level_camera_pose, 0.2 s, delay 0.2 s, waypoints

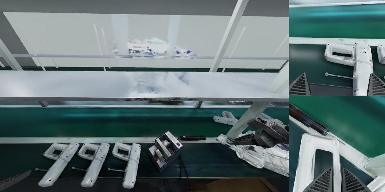R 631 540 316, -19 92 34, 82 -4 57, 16. L -595 495 130, -16 70 69, 99 10 13, 119. Base. Camera 665, 1 51 86, 100 -1 0
R658635329481592534582496557016 L351624283484570569599510513119 B500500500

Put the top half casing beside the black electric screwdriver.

R633638324486591539590496542000 L351624283485571569599509513120
